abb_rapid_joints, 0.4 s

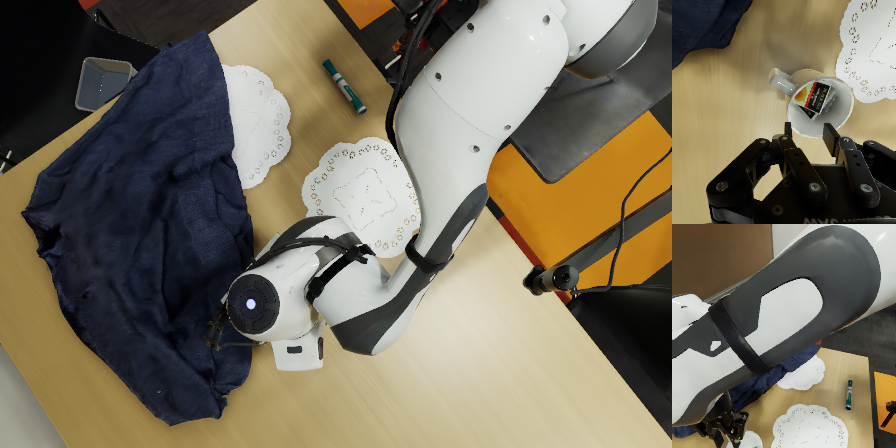R joints 25 51 -14 -78 26 117 -100, 662 219 131, -18 16 -97, -97 -19 15, 42. Camera 655 226 1129, -9 -11 -99, -79 62 0
MoveAbsJ [24.7,51.2,-13.8,-77.7,25.5,117.5,-100.0], vmax, fine, tool0;
g_MoveTo 41.7;

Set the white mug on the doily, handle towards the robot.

MoveAbsJ [24.9,53.6,-14.1,-75.2,24.6,119.5,-100.3], vmax, fine, tool0;
g_MoveTo 42.1;
